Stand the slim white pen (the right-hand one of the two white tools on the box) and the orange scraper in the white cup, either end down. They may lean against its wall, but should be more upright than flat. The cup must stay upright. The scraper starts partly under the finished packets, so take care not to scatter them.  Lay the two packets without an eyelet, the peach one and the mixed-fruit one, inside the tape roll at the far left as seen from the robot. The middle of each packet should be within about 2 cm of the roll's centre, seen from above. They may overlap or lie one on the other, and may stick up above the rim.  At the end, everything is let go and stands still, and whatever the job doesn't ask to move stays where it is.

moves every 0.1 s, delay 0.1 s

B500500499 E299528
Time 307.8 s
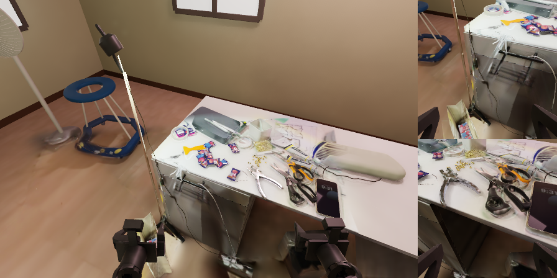C542 R577655323502537593600499498089e568644165 L452654324502536593600502497089e454643165 E496543

R503499499 E300529
R502499500 E336512
R501499500 E408499
E472499
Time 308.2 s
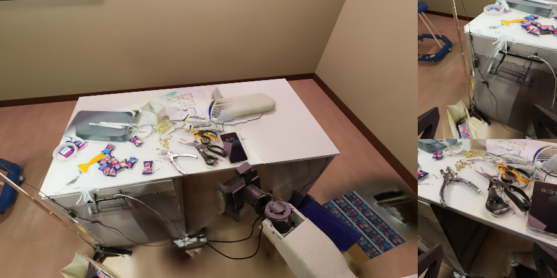C548 R517651345448537577582499557089e602640210 L415650273448536577583502555089e509639145 E465548

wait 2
B504502504
B509505508
B513507511
B516508512
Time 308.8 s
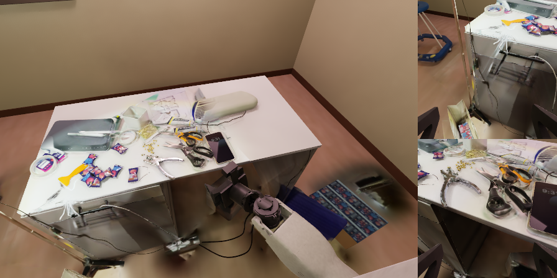C548 R506651343441537572577499564089e603641217 L411651262441536572578502563089e517640143 E460548

B518509512
B518509513
B518509513
B518509513
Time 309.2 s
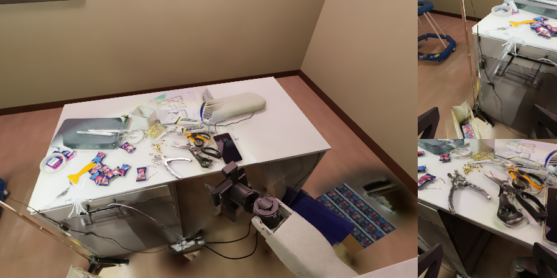C548 R504655345440537571576499564089e602645219 L410654263440536572577502563089e516644145 E460548

B518509513
B518509513
B518509513
B518509513
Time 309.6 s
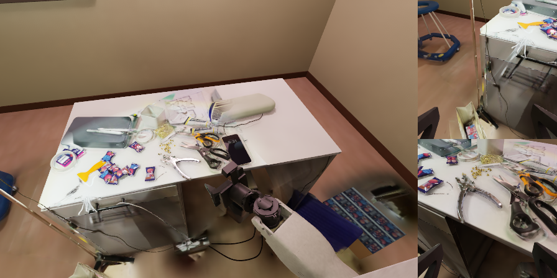C548 R505653345440537571576499565089e603643220 L411653263440536571577502564089e517642145 E460548

B518509513
B518509513
B518509513
B518509513
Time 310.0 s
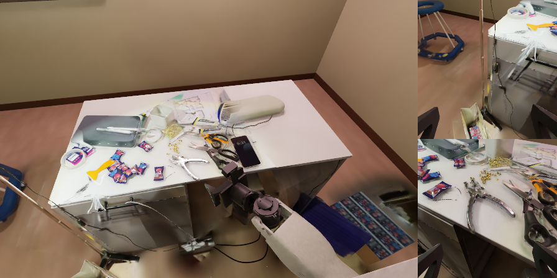C548 R506652342440537571576499565089e604642217 L412652261440536571577502564089e518641142 E460548

B518509513
B518509513
B518509513
B518509513
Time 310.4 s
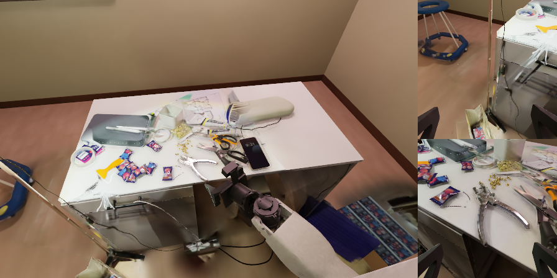C548 R506654344440537571576499565089e604644219 L412654262440536571577502564089e519643144 E460548

B518509513
B518509513
B519509513
B519509513
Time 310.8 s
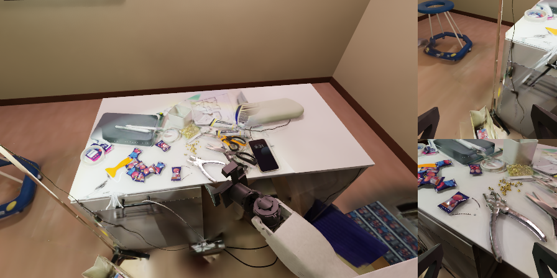C549 R506649344439537570575499566089e605639220 L413649261439536570576502565089e521638144 E460548

B519509513
B518509513
B518509513
B518509513
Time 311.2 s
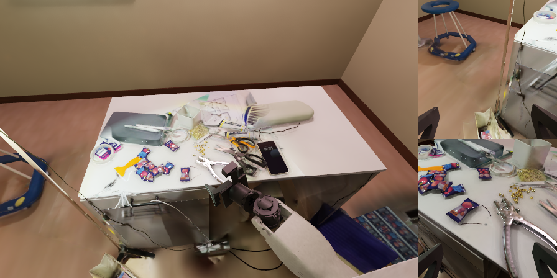C548 R504655344440537571576499565089e602644219 L410654262440536571577502564089e517643144 E460548

B518509513
B518509513
B518508513
B518508513
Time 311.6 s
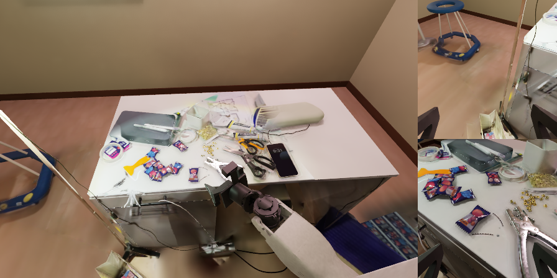C549 R507656342440537571576499565089e605646217 L413656261440536572577502563089e519645142 E460548

B518508513
B518509513
B518509513
B518509513
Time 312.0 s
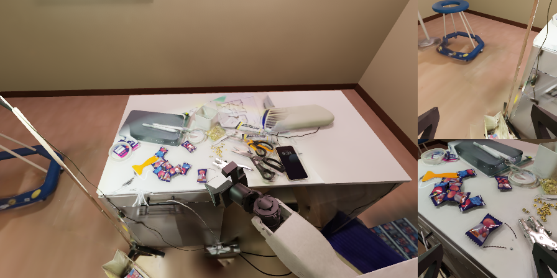C548 R503654342440537571576499564089e600644217 L408654261440536572577502563089e514643142 E460548

B519509513
B519509513
B519509513
B518509513
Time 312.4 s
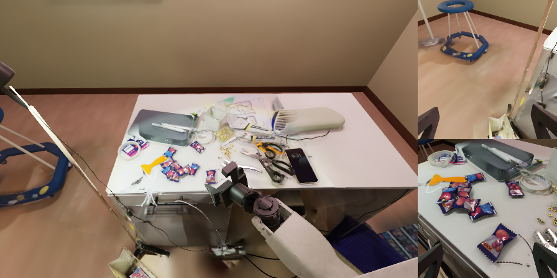C548 R508653345441537572577499564089e604643219 L412653265441536572578502563089e517642145 E460548

B518509513
B518508513
B518508513
B518508513
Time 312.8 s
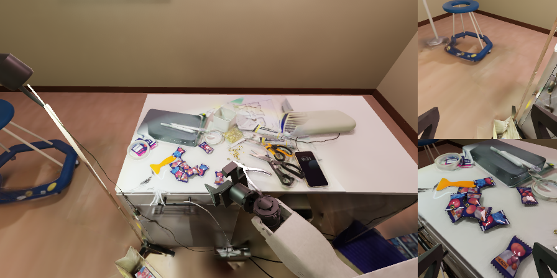C548 R505653343440537571576499564089e602643218 L410653262440536572577502563089e516642143 E460548

B518509513
B518509513
B518509512
B518509513
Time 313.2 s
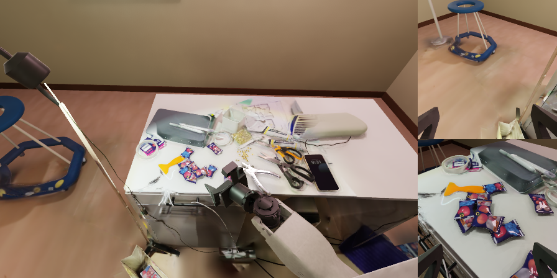C549 R506656344440537571576499565089e604646219 L412656262440536571577502564089e518645144 E460548

B519508513
B519508513
B519508513
B518509513
